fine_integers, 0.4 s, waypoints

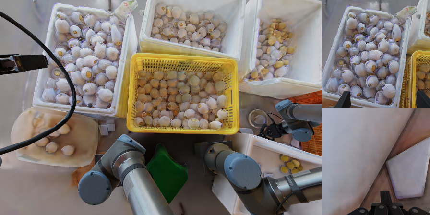R 57 -679 41, -28 48 -83, 96 13 -25, 0. L 375 333 721, 47 -1 -88, 1 -100 1, 88. Camera 198 42 1071, 11 -5 -99, -9 -99 4
5674,-67901,4120,-17568,-18781,-2205,7,37503,33308,72081,30415,135,7549,8755

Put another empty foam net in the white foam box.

4747,-68172,2173,-17711,-18577,-2128,3,37504,33308,72082,30415,135,7550,8760
